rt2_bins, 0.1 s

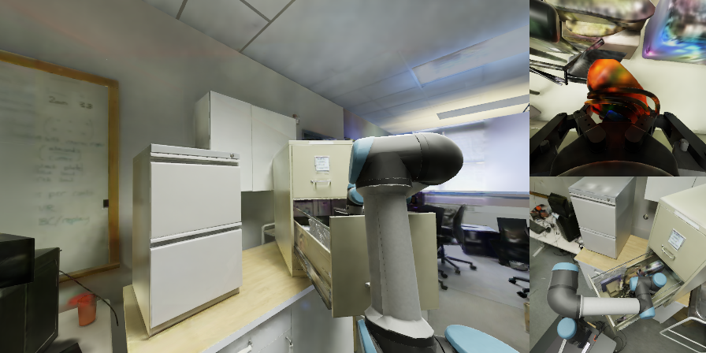R 448 -356 220, 6 12 -99, 90 -44 0, 85. Camera -33 511 543, 81 -59 3, -59 -81 -2

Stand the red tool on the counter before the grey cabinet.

0 128 128 127 128 128 128 121
